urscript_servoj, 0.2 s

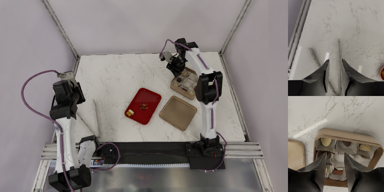R joints 13 129 122 -69 -13 -50, 459 -179 117, 18 29 -94, 91 -42 5, 33. L joints 15 45 52 -43 -1 0, 237 365 234, 79 21 -58, 26 -97 0, 23. Camera -190 -5 945, 50 4 -86, 0 -100 -4
servoj([0.2272, 2.2452, 2.1294, -1.2024, -0.2219, -0.8674]) # right
rq_move(157) # right
servoj([0.2573, 0.7845, 0.9112, -0.7452, -0.0092, -0.0013]) # left
rq_move(187) # left

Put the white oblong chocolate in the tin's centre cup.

servoj([0.4162, 2.1298, 1.9522, -1.1909, -0.2630, -1.0211]) # right
rq_move(159) # right
rq_move(186) # left
